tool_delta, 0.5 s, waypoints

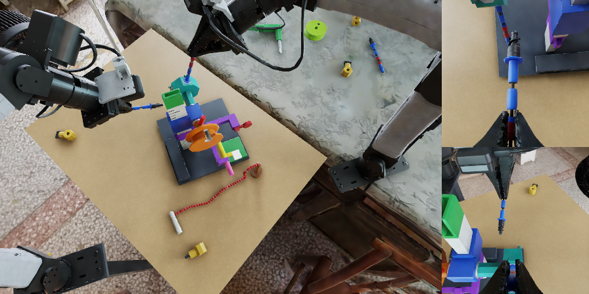R -60 426 372, -82 50 -29, -34 -2 94, 7. L -215 513 296, 40 88 24, 28 13 -95, 7. Camera 709, -2 93 37, 100 2 0

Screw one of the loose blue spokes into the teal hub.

R500500500501500500497 L516481502508503499493
